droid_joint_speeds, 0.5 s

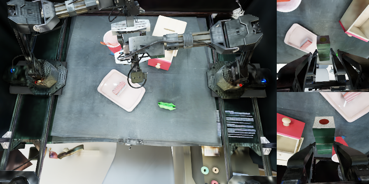R joints 2 23 -16 -15 81 -95, 43 9 153, 25 3 -97, -16 99 -1, 37. L joints 18 23 -22 -15 91 -82, 81 15 194, -26 -5 -96, 16 -99 0, 56. Camera -318 -24 836, 29 1 -96, 2 -100 -1

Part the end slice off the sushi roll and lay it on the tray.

[0.00, 0.00, -0.01, 0.00, 0.01, 0.00, 0.62, 0.00, 0.00, 0.18, -0.01, -0.17, 0.01, 0.04]
